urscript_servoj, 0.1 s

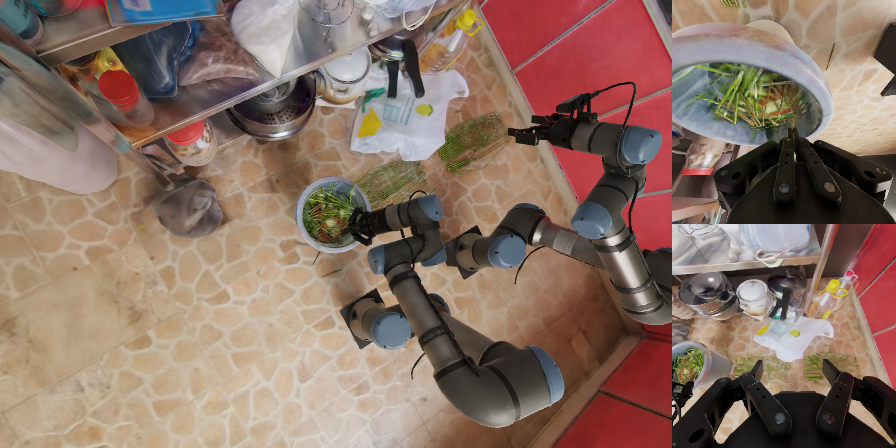R joints -73 -53 -111 -76 81 15, 374 -316 582, 51 0 -86, -2 -100 -1, 88. L joints -104 -79 -138 -53 130 -272, 333 210 296, 15 63 -76, -97 22 0, 2. Camera 415 509 1404, -4 -25 -97, -47 -85 24
servoj([-1.2654, -0.9266, -1.9448, -1.3221, 1.4188, 0.2702]) # right
rq_move(0) # right
servoj([-1.8095, -1.3844, -2.4008, -0.9317, 2.2736, -4.7443]) # left
rq_move(248) # left

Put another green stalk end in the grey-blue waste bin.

servoj([-1.8225, -1.4767, -2.4017, -0.8485, 2.2734, -4.7613]) # left
rq_move(249) # left
